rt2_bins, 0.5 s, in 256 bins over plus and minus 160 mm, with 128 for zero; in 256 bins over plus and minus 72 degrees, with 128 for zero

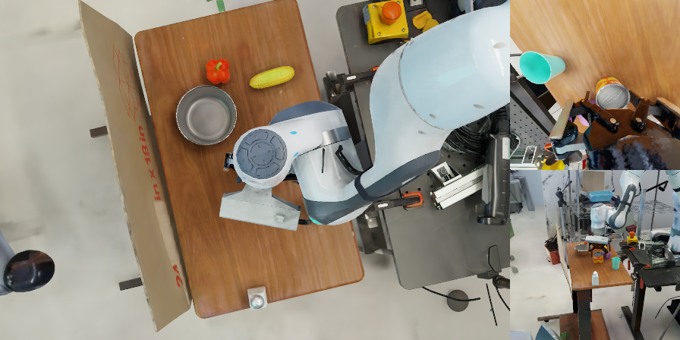R 558 33 32, -2 0 -100, 94 -34 -2, 87. Camera 590 105 1156, -1 -7 -100, -98 18 0

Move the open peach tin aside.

0 128 128 128 128 128 128 2
